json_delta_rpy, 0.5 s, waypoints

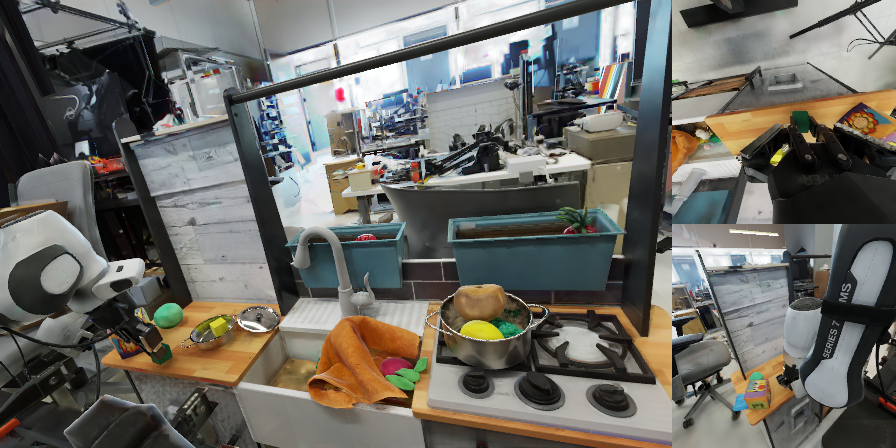R 530 241 150, 26 -2 -96, 10 99 1, 29. Camera 188 -407 537, 85 42 -31, 38 -90 -20

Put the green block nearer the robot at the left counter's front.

{"arm": {"position": {"x": 8.1, "y": 2.7, "z": -8.8}, "rotation": {"roll": 0.2, "pitch": -1.1, "yaw": 0.8}, "grip": 0.00}}
